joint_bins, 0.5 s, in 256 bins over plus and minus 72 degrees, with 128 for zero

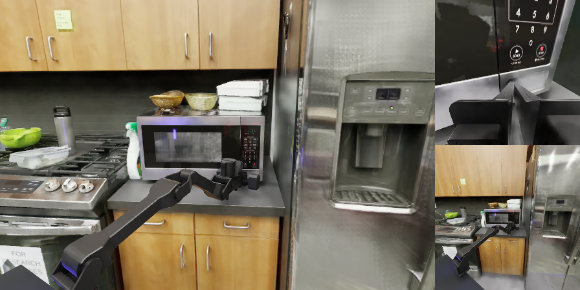R joints -2 169 132 31 -7 -1, 750 -9 56, 99 9 -10, 9 -100 0, 0. Camera -218 -482 501, 81 51 -28, 53 -85 -1

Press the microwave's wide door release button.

128 129 131 126 128 128 0
